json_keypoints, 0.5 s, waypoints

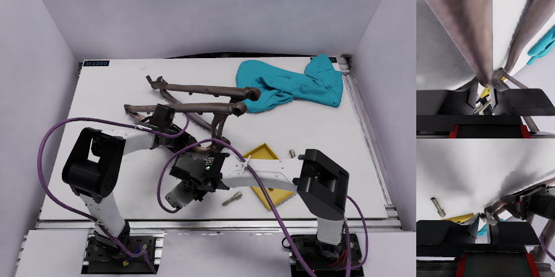R 213 48 81, 36 19 -91, 64 67 39, 18. L 335 89 28, 34 -44 -83, 66 -52 54, 28. Camera -176 24 953, 51 1 -86, 0 -100 -2
{"right": {"points": [169.7, 25.1, 190.9, 200.7, 35.2, 73.9, 224.8, 60.4, 88.5]}, "left": {"points": [294.3, 141.9, 128.1, 350.9, 76.5, 41.5, 319.0, 101.4, 15.3]}}

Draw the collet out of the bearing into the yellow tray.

{"right": {"points": [158.2, -39.2, 207.8, 179.6, -42.7, 89.3, 195.1, -30.8, 93.5]}, "left": {"points": [297.2, 143.1, 129.9, 346.0, 86.0, 35.7, 332.9, 96.4, 24.8]}}
